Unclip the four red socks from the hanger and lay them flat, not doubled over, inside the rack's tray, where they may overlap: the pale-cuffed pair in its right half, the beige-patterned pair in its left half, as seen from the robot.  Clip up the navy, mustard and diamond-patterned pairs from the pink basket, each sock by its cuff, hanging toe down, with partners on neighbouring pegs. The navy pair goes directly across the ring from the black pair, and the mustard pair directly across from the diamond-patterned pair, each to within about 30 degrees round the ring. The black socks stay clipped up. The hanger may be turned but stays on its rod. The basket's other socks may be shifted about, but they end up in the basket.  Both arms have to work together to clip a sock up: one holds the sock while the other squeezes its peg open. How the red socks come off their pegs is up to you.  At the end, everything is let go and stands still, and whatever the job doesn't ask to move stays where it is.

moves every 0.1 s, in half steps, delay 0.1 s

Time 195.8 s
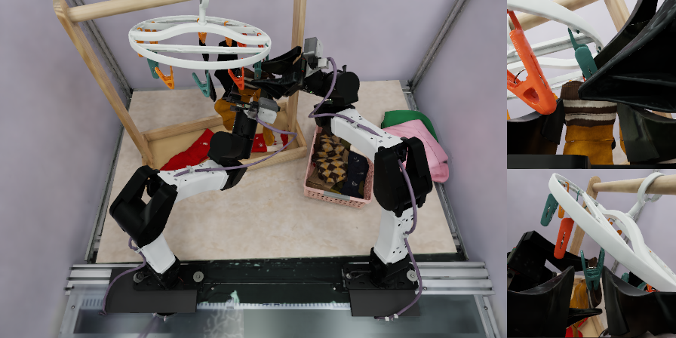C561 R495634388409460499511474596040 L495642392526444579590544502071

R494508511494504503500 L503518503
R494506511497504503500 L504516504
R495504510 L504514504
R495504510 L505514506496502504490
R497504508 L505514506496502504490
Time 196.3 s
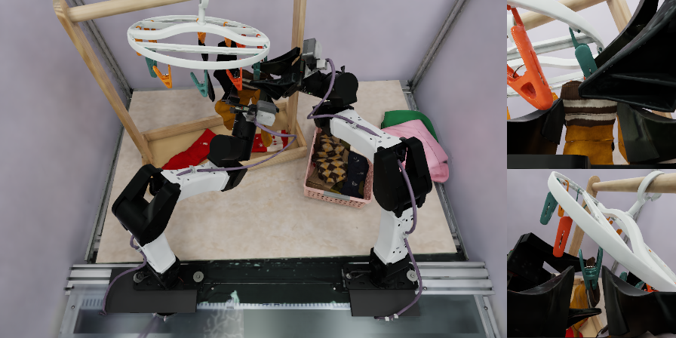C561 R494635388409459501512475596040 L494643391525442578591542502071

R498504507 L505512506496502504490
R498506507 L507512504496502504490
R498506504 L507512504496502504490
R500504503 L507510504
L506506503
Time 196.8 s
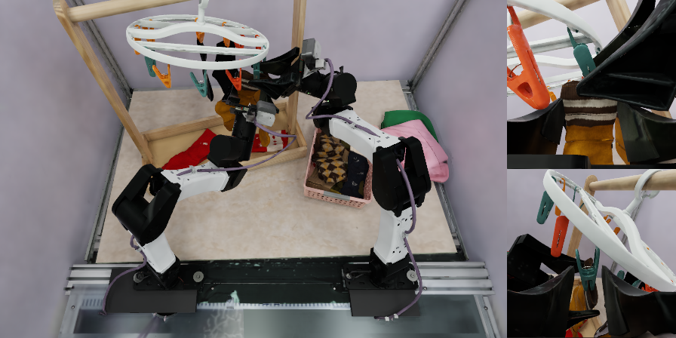C561 R494635389409458502513476596040 L494644392525443578590543502071

L504504502
R500498497 L504502502
R500496497
R500496497
R500496497
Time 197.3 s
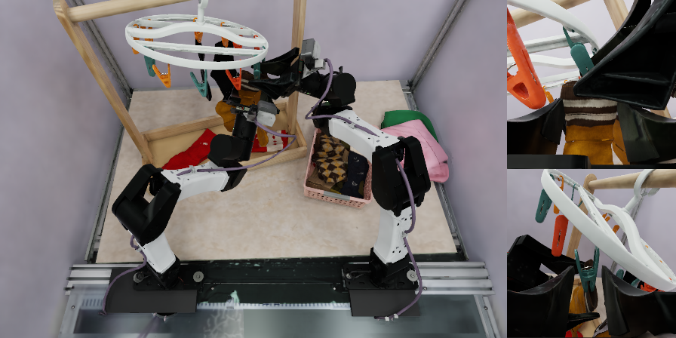C561 R494636389409458503514476596040 L495645392527444579590544500071

R502496496
R502496496
R502496496
R502496496
R502496496
R500496497
R500496497
R500496497
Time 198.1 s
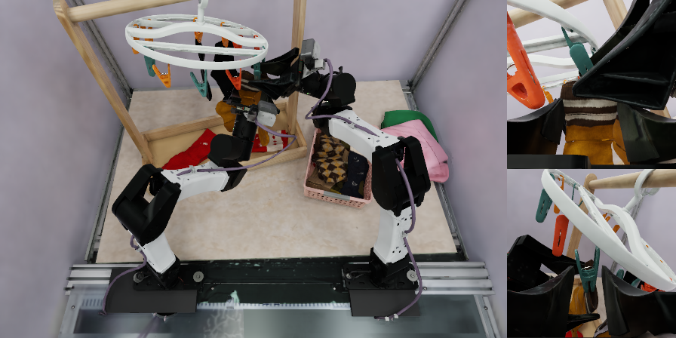C561 R494636389409459502513476596040 L495645392527444579590544500071

R500496497
R501496499
R501496499
R501496499 L497496500
R500492497500500500506 L497496500500498500514
R502488496500500500506 L497496500500498500513
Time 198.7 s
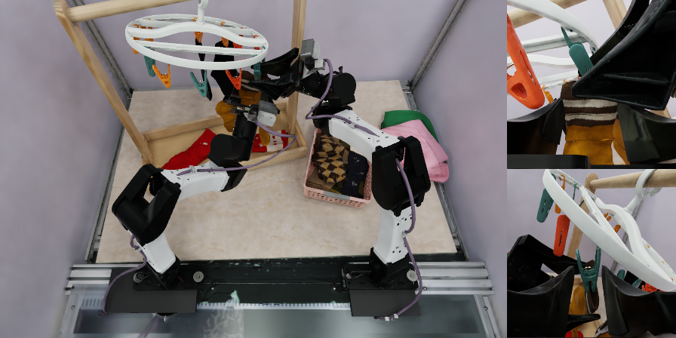C561 R494636389409459502513476596041 L495645392527445579590544500071

R502488496500500500505 L497496500500498500511
R500488497 L497494500
R502488496 L490512474499500501500
R503488497 L482528451497500503500
R503486497 L482532448
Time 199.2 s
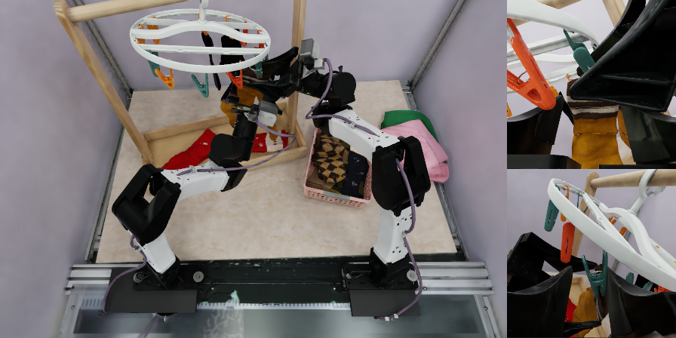C561 R494636389408460501512476596045 L495648391529447580589546499083

R503486497 L475518436496506498500
R503486497 L467498432495512491500
R516486515501510504500 L460492425491524487500
R529484531501516504500 L469488425485536484500
R538484547501522504500 L481496430481546482500
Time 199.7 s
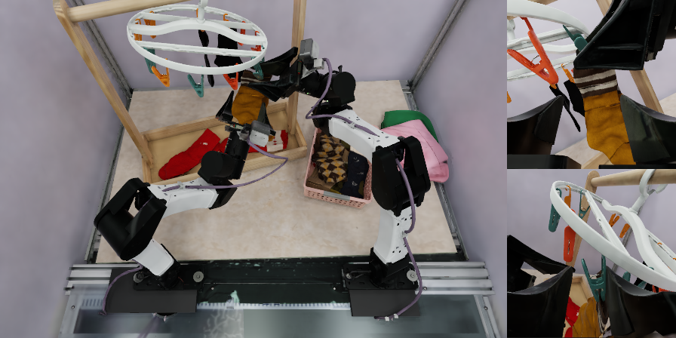C561 R493637389408460501511477597045 L492650380534450580588546491083

R546484558501526504500 L492512436476552486500
R547482565503528506500 L498528442472556491500
R543482564504526504500 L498536445471556492500
R536486562501524504500 L501538442468558492500
R533492565501524504500 L503538439468558492500
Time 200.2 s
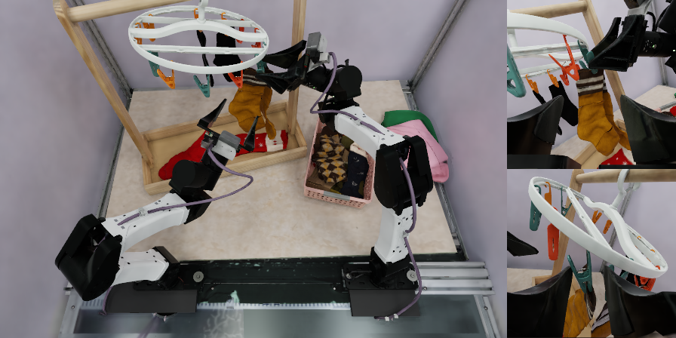C561 R499635396409460510521475595045 L487646366553452570585534459083

R525500556498522504500 L502540438466558490500
R518510546498518504500 L502540438466558490500
R537526528496514498506 L501542436465560492500
R562536513493512493506 L502540435465560492500
R582546503489514488507 L502538432465560492500
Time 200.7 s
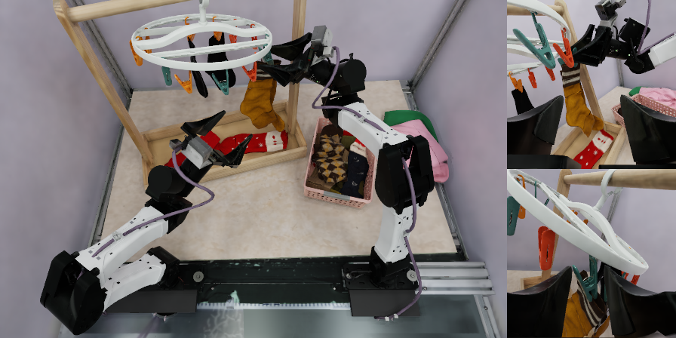C561 R503635401410460517528476593050 L485645355570455556570522432083

R591546486489514485500 L502536429465560492500
R579532467485520484506 L500534429466560490500
R564532457479528484505 L497532429466560490500
R555542459471534483509 L500526445473544492500
R552552471464540485506 L501516460483530494500
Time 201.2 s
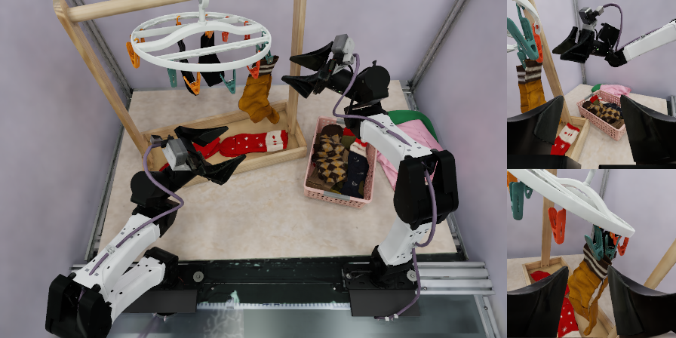C561 R517640396409470529536482592057 L483648345582459541547508412083

R554566485458546484510 L502510473490518495500
R555582492454548483507 L498508486494508497500
R555590492450548481510 L495510494
R554590488451548480506 L494512500
R554590485451548480510 L493510501
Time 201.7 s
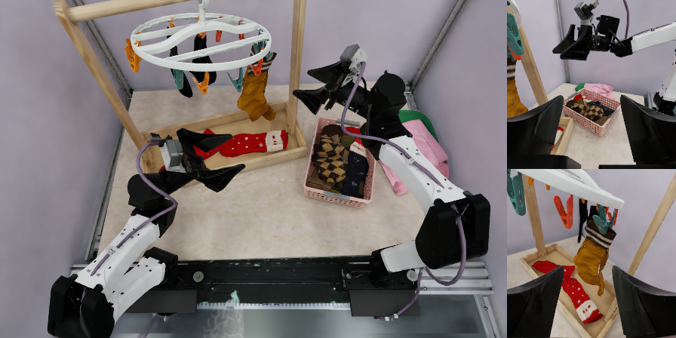C561 R526644389417485554555496583071 L484649341585460533537503407083

R556592481451548480507 L494506503
R559594481451548480510 L497500503
R560594479451546480506
R560594477451546480507
R560592474451546480500
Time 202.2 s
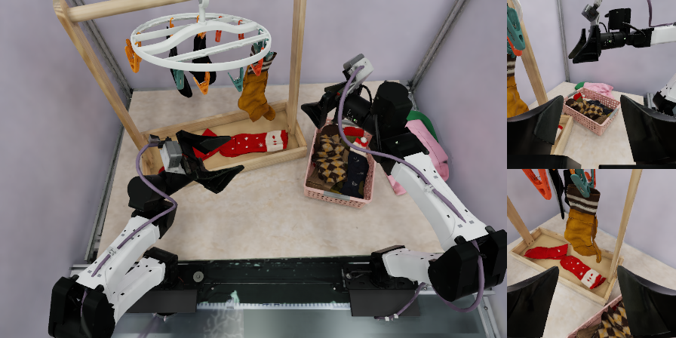C561 R535654382435511575576509564084 L483650341585460534538501407083

R560584471453546481500
R562574470455546482500
R563560471458548484500
R562548470461548485500
R562544470462548486500
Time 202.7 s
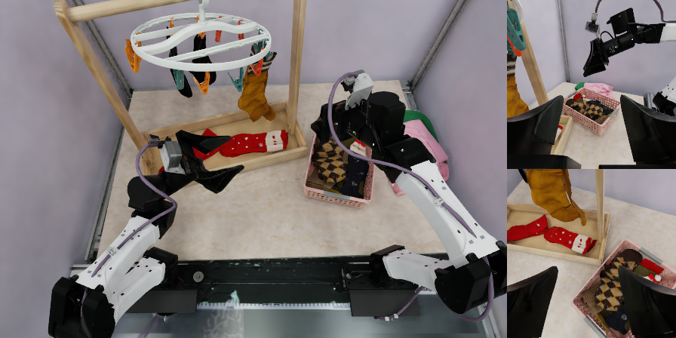C561 R544666375455538581589513543086 L483650341585460534538501407083

R562544467462548486500
R563546465462548486500
R561548465461548485500
R558548468462546486500
R550548475465542486500
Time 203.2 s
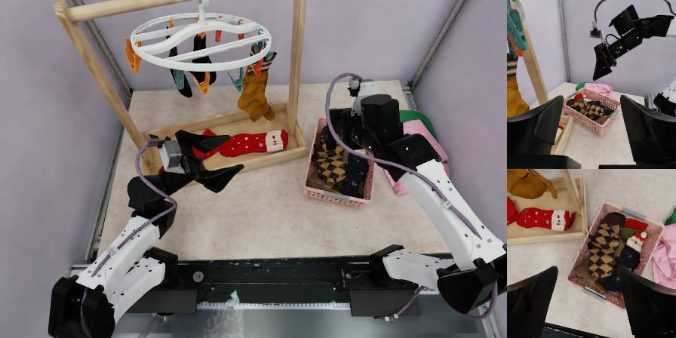C561 R554672366482561577598510515086 L483649341584459535539501408083

R545544477471538489500
R532530487479528492500
R524522491485524495500
R520518495487520495500
R519516496490520495500
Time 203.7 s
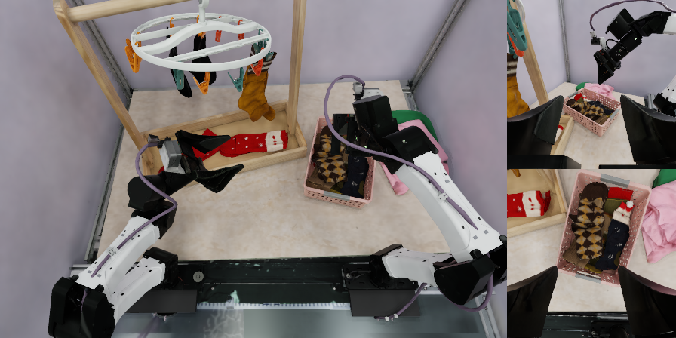C561 R559678362497572569600505499086 L483649341584459535539501408083

R519518496490518495500
R517516498490518495500
R517514498490518495500
R516512502492516494500
R513510505496512496500
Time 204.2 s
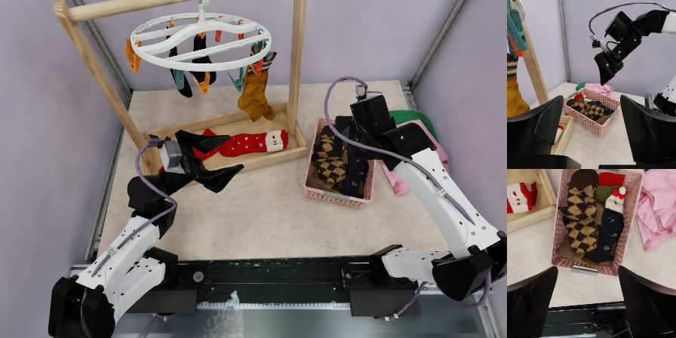C561 R562680359504577564600502491086 L483649341584459535539501408083

R510508507497510497500
R505506509500508497500
R504504510501508499500
R505504511501506499500
R504504513501506499500
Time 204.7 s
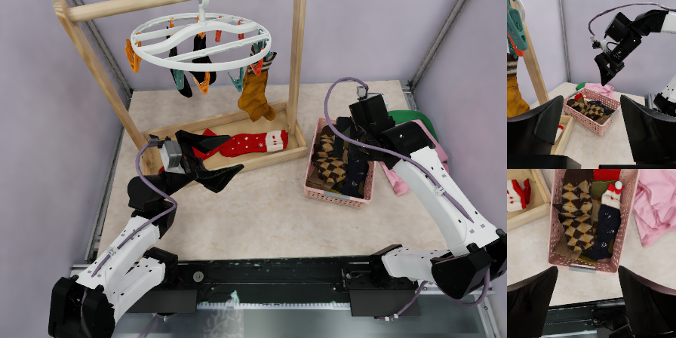C561 R563680358506578563599501489086 L483650341584459535539501408083

R502504511
R501502510
R501498507
R500494506
R500494506
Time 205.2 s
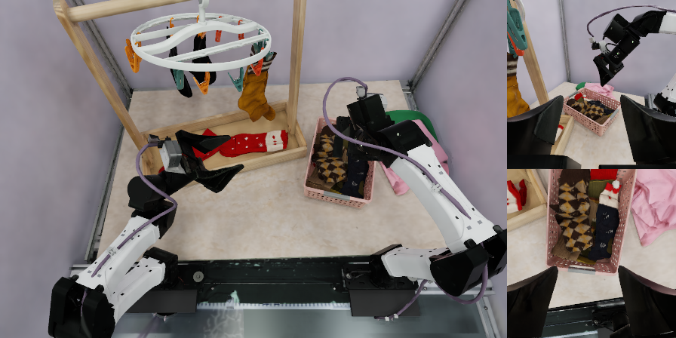C561 R563681359508578562599500487086 L483650341584459535539501408083

R500496506
R498496504
R499496501
R499498501
hold
